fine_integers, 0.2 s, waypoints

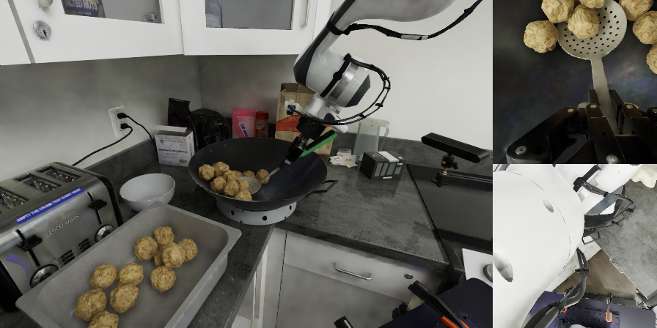R 583 -33 151, 13 50 -86, 79 -57 -21, 17. Camera 47 362 492, 80 -39 -46, -44 -90 1
58296,-3289,15138,-24250,-11607,-4772,1702

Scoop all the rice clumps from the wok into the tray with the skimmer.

57707,-2383,14901,-23962,-10813,-5394,0
